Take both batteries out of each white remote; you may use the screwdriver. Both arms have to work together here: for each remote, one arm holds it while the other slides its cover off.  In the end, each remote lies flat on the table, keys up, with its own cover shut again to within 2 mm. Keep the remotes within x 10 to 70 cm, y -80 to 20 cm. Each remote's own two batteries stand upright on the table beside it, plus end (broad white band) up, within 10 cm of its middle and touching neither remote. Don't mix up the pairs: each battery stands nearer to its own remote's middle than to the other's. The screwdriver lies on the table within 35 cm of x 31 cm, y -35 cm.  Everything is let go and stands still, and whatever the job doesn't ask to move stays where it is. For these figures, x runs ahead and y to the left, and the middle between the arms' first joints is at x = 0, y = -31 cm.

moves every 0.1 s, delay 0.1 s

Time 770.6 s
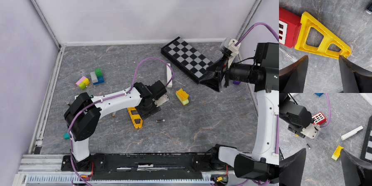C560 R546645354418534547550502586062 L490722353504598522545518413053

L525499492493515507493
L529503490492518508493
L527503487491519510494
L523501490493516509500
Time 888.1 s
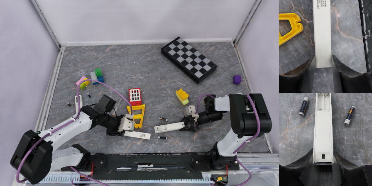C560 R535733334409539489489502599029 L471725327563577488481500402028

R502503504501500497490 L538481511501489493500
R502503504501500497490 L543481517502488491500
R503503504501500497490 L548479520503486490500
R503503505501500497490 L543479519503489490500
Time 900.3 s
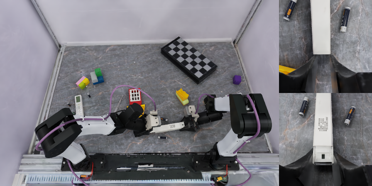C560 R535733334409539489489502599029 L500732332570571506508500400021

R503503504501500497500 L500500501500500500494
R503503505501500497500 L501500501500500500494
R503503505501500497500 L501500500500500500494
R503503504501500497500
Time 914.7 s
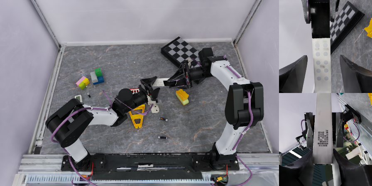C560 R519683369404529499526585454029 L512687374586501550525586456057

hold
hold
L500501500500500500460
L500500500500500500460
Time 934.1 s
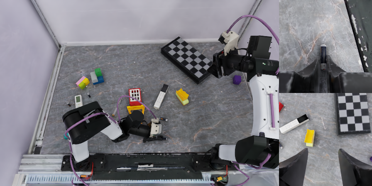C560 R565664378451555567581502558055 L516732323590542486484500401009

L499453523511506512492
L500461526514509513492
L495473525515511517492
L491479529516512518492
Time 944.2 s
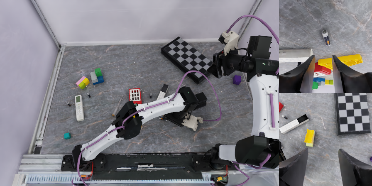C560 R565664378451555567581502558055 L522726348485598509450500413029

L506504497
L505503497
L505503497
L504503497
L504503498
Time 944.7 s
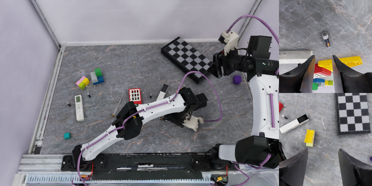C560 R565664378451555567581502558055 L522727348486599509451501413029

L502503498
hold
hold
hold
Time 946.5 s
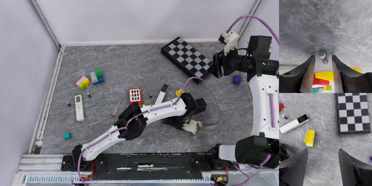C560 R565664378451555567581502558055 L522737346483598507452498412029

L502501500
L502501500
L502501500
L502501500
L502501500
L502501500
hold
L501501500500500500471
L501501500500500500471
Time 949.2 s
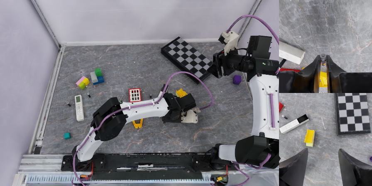C560 R565664378451555567581502558055 L522726347518596522492523403009

L513464534517476471492
L513465535517476471492
L512466535517476471492
L511465534517476471492
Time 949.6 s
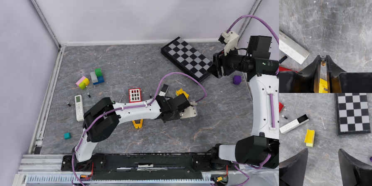C560 R565664378451555567581502558055 L523725351530589534514532406009

L511464532518476470492
L510463531518476470492
L510461531518475469492
L511460530518475469492
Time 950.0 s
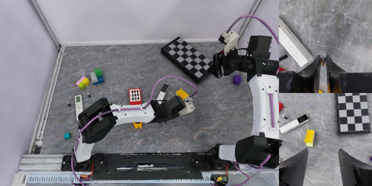C560 R565664378451555567581502558055 L524725355538579548536536414009

L511458531518475468492
L510457531518475468492
L510457530518475468492
L509457529518475468492
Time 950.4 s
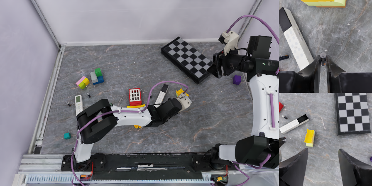C560 R565664378451555567581502558055 L524724361542565563558535426009

L508460527517475468492
L506466524517475469492
L504474522516475470492
L501481520515475471492
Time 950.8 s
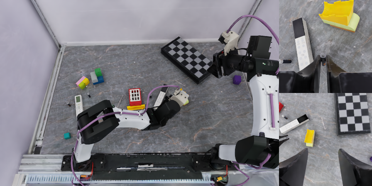C560 R565664378451555567581502558055 L527719365542547578577527442009

L498485517514475472492
L497484516514475471492
L497483514513478474492
L496485512511482478492
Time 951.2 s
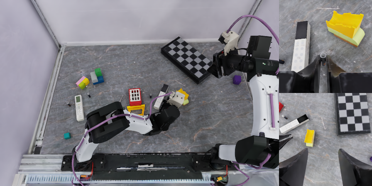C560 R565664378451555567581502558055 L527722368536531588589516458009

L494489510508486483492
L493491508506490487492
L493493506505492490492
L493495505504493492492
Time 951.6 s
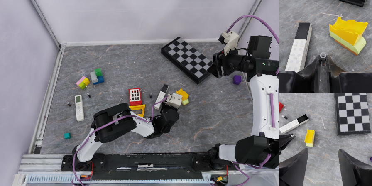C560 R565664378451555567581502558055 L527723369532523592594507466009

L494496505504493493492
L494497505503493494492
L494497505503494494492
L494496504503494495492
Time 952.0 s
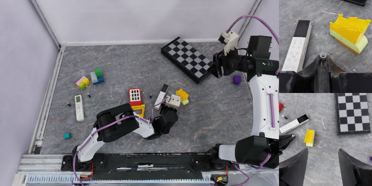C560 R565664378451555567581502558055 L527726369532522592594506466009

L494492504503494495492
L494490504503494495492
L494490504503494495492
L494490504503494495492
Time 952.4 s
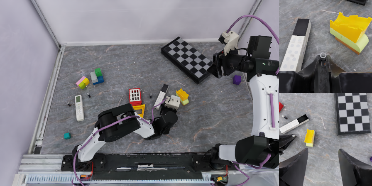C560 R565664378451555567581502558055 L527726369532521593594505467009

L494491504503494496492
L494492503502495497492
L496494502501496498492
L497496501
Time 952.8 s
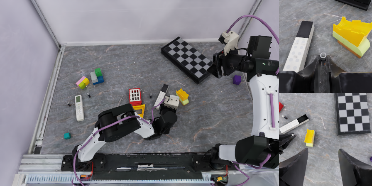C560 R565664378451555567581502558055 L526725370528518594595503471009

L499497501
L501497500
L501497500
L501497500
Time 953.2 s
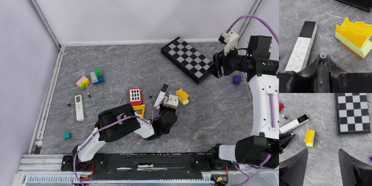C560 R565664378451555567581502558055 L525725370527518595596503473009

L501498500
L502498500
L501498500
L501498500
L501498500
L501498500
L501497500
L501497500
L501497500
L501496500
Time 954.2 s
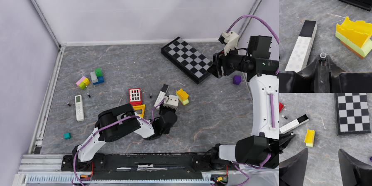C560 R565664378451555567581502558055 L525725370526518595596503473009

L501496500
L501497500
L501498500
hold
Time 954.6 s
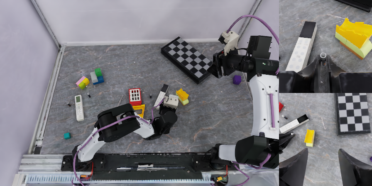C560 R565664378451555567581502558055 L525724370527518595596503473009

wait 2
L501503500
L501506500
L501507500500501501492
L502510500
L502512500
L501512500
L501512500
L501513500
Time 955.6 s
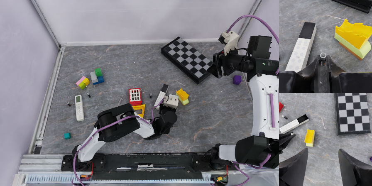C560 R565664378451555567581502558055 L526724370527517595596502472009

L500513500
L500513500
L500514500
L500513500499500503492
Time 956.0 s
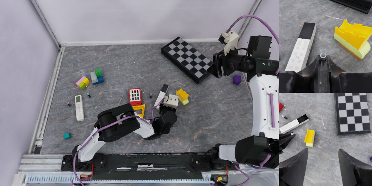C560 R565664378451555567581502558055 L526724370527517595596502472009

L500511500499500503492
L500505500
L500502501
L500502501
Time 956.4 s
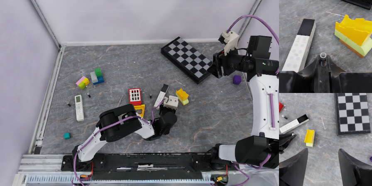C560 R565664378451555567581502558055 L526727370527518595596503472009

L500502500
L500502500
L499502500
L499502500
L499502500
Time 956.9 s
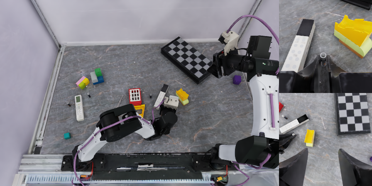C560 R565664378451555567581502558055 L526727370527518595596503472009

L499502500
L499502500
L499502500
L499502500
L499502500
L499502500
L498502500
L498502500
L499502500
L499502500500500501528
L499502500500500501528
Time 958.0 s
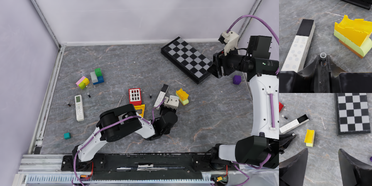C560 R565664378451555567581502558055 L526727371527518595596503472010

L499501500500500501524
L500496500
L502492501501500497500
L502492501501500496500
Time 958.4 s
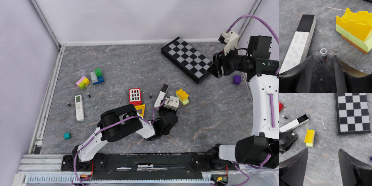C560 R565664378451555567581502558055 L525729370526521594596507472035

L502492501501500496500
L501486499502500495500
L500480497502501495500
L498462490501501496500
L496442483501501496500
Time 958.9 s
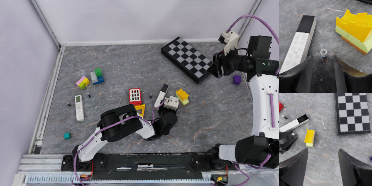C560 R565664378451555567581502558055 L525729370527520594596506472035

L491426480501500496505
L484424479501500497505
L468438483499498501514
L457452486498497505510
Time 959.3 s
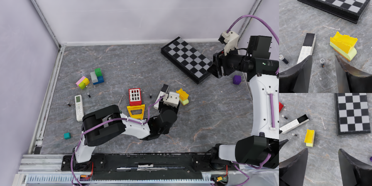C560 R565664378451555567581502558055 L524706365531516594595500469041

L465475490498496506507
L477491494498497505500
L489505497498497505500
L492512497498498505500
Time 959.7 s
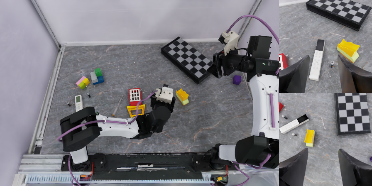C560 R565664378451555567581502558055 L516694363530516594595501470049

L494509498498498503500
L495507498499498502500
L496505498
L497503498
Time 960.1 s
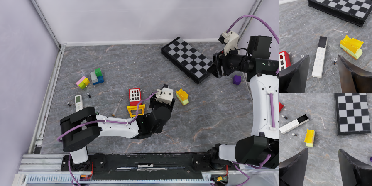C560 R565664378451555567581502558055 L515696362528518594596504471049

L498501499
hold
hold
hold
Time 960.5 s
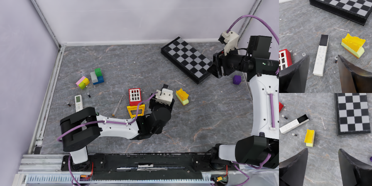C560 R565664378451555567581502558055 L514697362527519594596505472049

hold
hold
hold
hold
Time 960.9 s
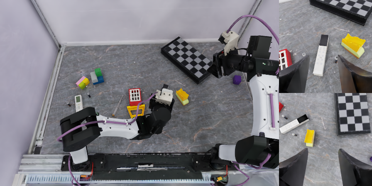C560 R565664378451555567581502558055 L514697362527519594596505472049

hold
hold
hold
hold
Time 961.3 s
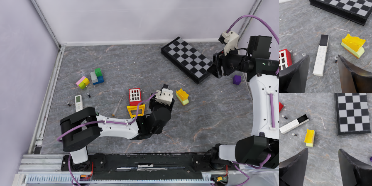C560 R565664378451555567581502558055 L514697362527519594596505472049

hold
hold
hold
hold
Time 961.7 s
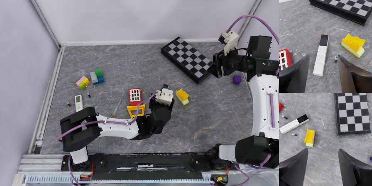C560 R565664378451555567581502558055 L514697362527519594596505472049

done
